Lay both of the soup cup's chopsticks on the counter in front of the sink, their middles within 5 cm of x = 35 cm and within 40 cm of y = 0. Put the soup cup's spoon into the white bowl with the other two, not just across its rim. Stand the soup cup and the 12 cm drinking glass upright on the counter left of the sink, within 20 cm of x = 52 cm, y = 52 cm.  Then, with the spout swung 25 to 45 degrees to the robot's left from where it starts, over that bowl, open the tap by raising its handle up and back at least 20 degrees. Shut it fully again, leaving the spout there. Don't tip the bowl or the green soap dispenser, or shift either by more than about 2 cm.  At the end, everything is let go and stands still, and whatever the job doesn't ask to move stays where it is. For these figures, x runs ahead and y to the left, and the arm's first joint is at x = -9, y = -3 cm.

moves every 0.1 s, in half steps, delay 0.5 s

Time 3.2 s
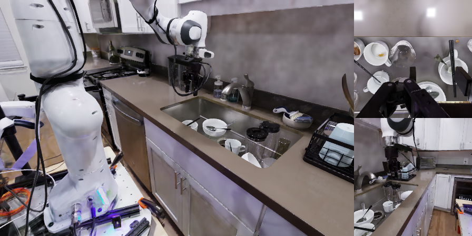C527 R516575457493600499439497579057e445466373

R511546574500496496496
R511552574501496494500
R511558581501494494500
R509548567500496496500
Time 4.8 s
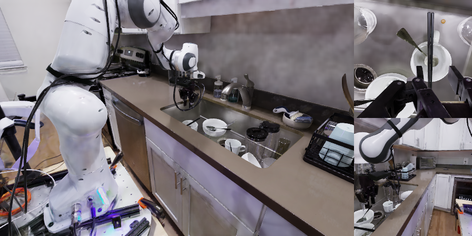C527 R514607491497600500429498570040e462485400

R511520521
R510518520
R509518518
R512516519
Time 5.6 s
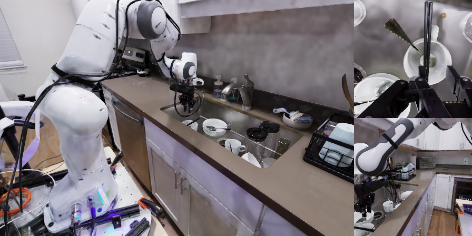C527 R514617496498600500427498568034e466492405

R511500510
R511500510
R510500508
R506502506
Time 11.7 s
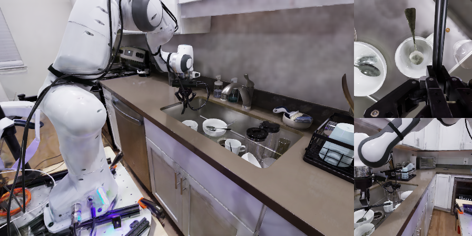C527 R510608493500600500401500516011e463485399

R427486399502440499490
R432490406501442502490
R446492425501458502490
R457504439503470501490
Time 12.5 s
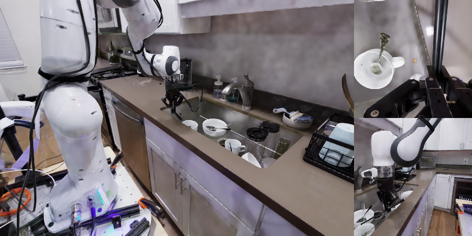C527 R491607472500600499408500461012e452473386

R488510477503492501490
R490512480503494501490
R491514482
R492516484
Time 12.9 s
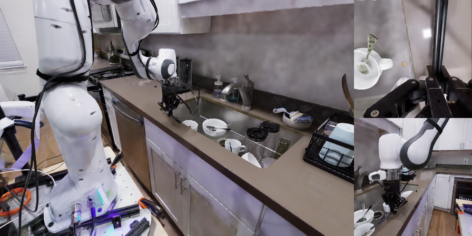C527 R487610467500600499412500453012e450471383

R493520485
R495518484
R496514486
R498508485
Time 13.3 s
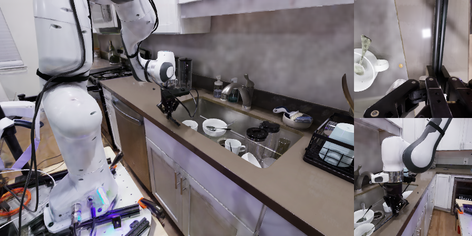C527 R486612466500600500413500451012e450471383

R499502487
R499500487
R499500487
R499500487
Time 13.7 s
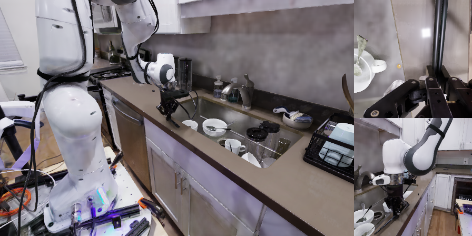C527 R485614465499600500413499451012e451471384

R499500487
R499500487
R497500488
R497500488
R497500488
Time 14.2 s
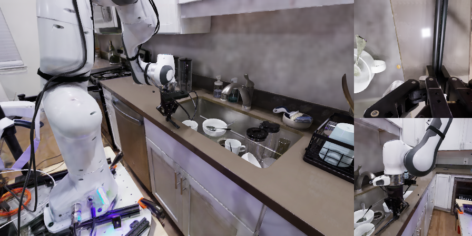C527 R485615465499600500413500451012e452472384

R497500492
R497500495
hold
hold
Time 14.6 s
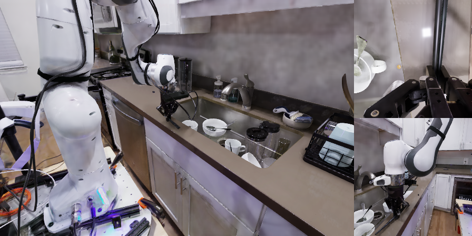C527 R485615465500600501413500450012e452472384

hold
hold
R498500501498500501518
R498500501498500501518
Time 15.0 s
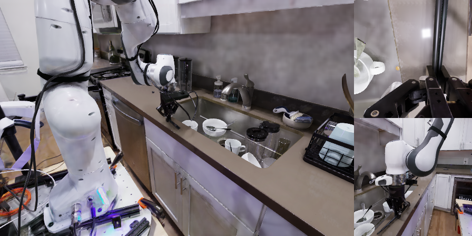C527 R485615463500600500414500449012e451471383

R498500501498500501518
R499498503498500501510
R500476504500508500500
R500454504500514500500
R520436513500528500500
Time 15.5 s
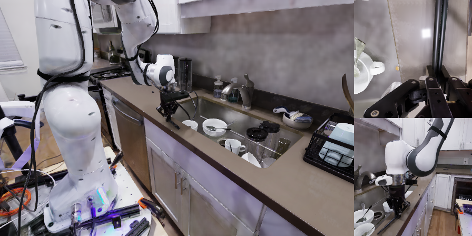C527 R485615463500600500414500449016e451471383

R541422524500540500500
R565440535500544500500
R581468543500542500500
R583494545501538502500
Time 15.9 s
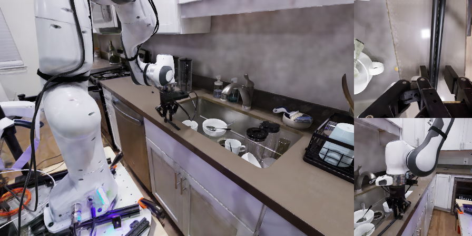C527 R485615463500600500414500450030e451471383

R587514549501536502504
R592528553499536503500
R592530553498534501500
R587538552498532501500
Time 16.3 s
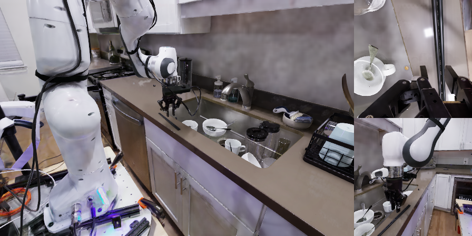C527 R490606465500600500407500464030e449470381

R576542549498530501500
R564542542497528499500
R555538539497524499500
R542528533497520499500
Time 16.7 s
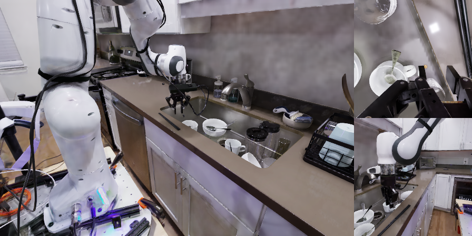C527 R501606469500600501402500480034e454473384

R531526528496518498500
R524524523496516498500
R519524519496514498500
R517524515496512498500
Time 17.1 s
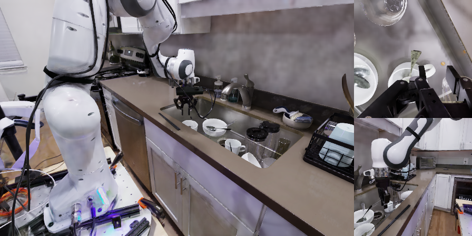C527 R511611474499600501400499493034e462478389

R518524514498512497500
R518524514498512497500
R520520516498512497500
R518516517500510496500
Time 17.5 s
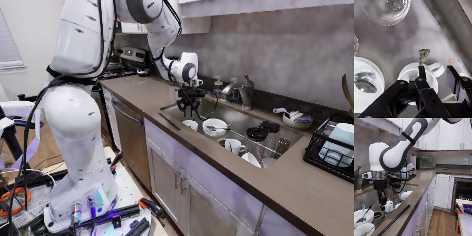C527 R514615476498600501400498500034e465482392

R518510517500508496500
R516508518500506496500
R516506518500504496500
R515506517500504496500
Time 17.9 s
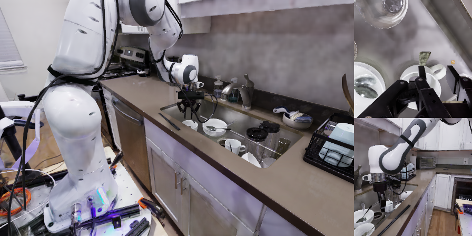C527 R514618476498600500400498504034e466483393

R513506513
R508506509
R505504504
hold
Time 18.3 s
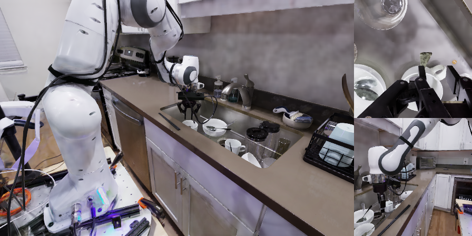C527 R514619476497600500400497506034e467484393

hold
hold
hold
hold
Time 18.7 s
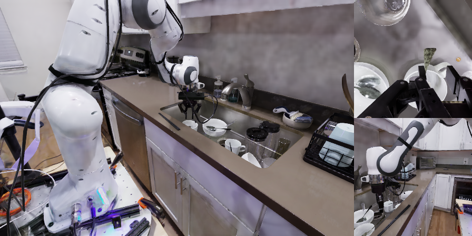C527 R516620478499600500400499508034e467485395

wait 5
R499518498
R498538501500502500500
R497558499
R497568499
R498566501
R501556502
R502544503
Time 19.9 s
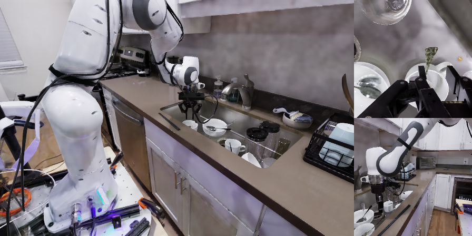C527 R517620478499600500400499508034e467486396

R503534505
R504528507
R505526508
R505526508
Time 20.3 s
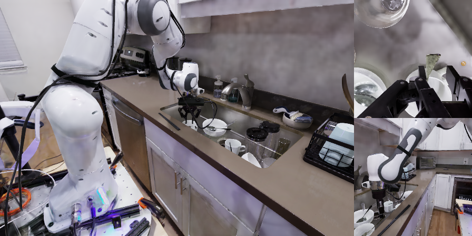C527 R516629477499600500400499509034e470489398

R506526506
R506524506
R506518506
R504512507
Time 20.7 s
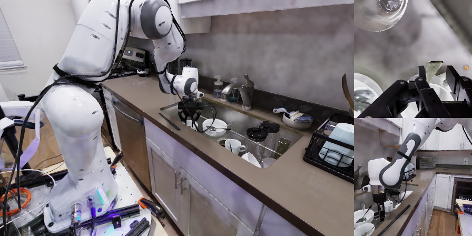C527 R516633477499600500400499509034e471492400

R504508507
R504506507
R503506505
R502506503
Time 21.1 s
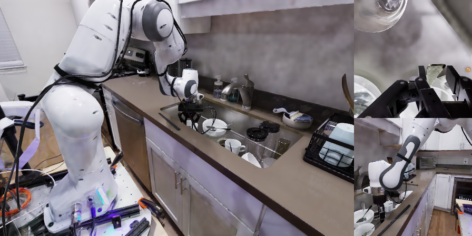C527 R516636477499600500400499509034e472493401

R503504501
hold
hold
hold
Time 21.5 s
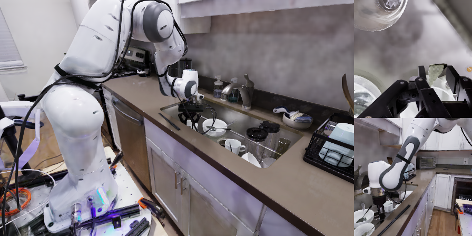C527 R516636478499600500400499509034e472494401

hold
hold
R499498498500500500466
R499498498500500500466
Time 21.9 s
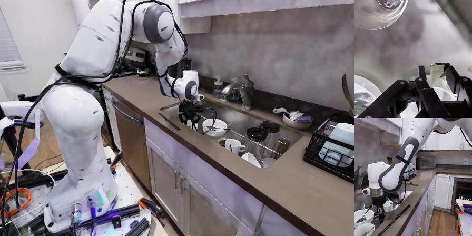C527 R516637478499600500400499509034e472495402

R499498498500500500468
R499498498500500500479
R497498499500500500482
R497496499500500500482
R497470495500500500482
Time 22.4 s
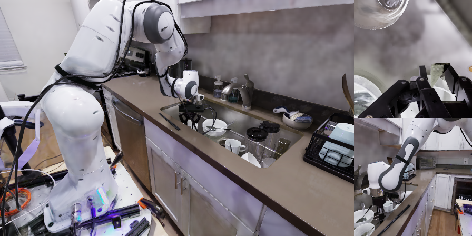C527 R517637478499600500400499509026e472495402

R497444492
R497400495
R494364494
R492360505499504503490
R492372514500508504490
R496410519503522505490
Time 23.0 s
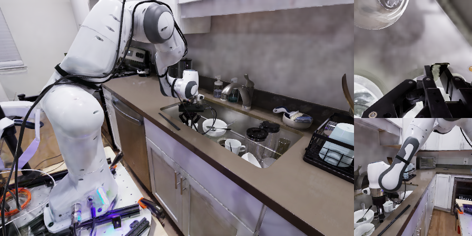C527 R517636478500600500400500509018e472494401

R500446523506538506490
R505474527509548506490
R509486532509552506490
R513490539509554504490
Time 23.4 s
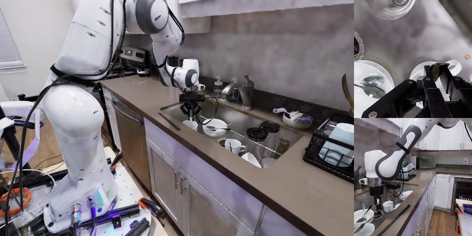C527 R519621481502600500400502510018e468488398

R519492545509556504490
R519496549511556503490
R522500550511556503490
R524504549513556501490
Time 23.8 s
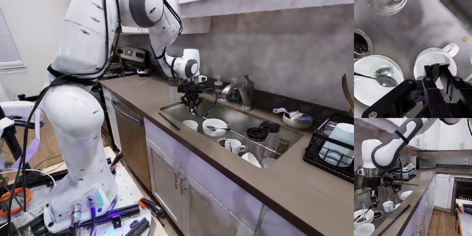C527 R520611484503600503404502527018e465484396

R524506549513556501490
R524510549513556501490
R524512549513556501490
R524518549513558501490
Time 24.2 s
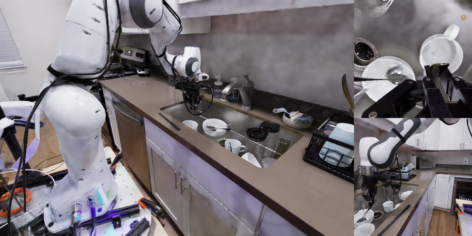C527 R523609489504600506415500553018e464485397

R524520549513558501490
R522524550513556501490
R522528550513556501490
R524532549513556501490
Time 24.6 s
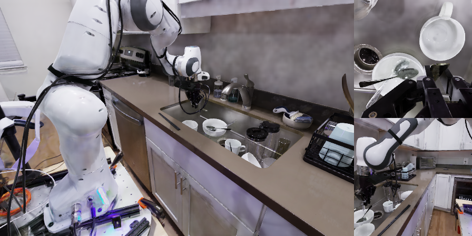C527 R526608494508599510434498575018e464487401

R524534549513556501490
R524538549513556501490
R525540551513556501490
R525542548510556501490
